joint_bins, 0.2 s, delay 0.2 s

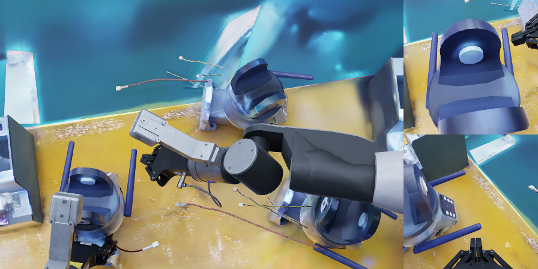R joints 55 25 -86 -96 75 34 -15, 404 139 96, 30 65 -70, 85 -52 -12, 0. L joints 43 42 -7 -133 -43 53 8, 284 263 55, 50 -16 -85, -29 -96 0, 60. Camera 181 73 1004, 27 -4 -96, -16 -99 0

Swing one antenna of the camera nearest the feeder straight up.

134 125 122 135 119 120 143 0 128 128 128 128 128 128 128 172
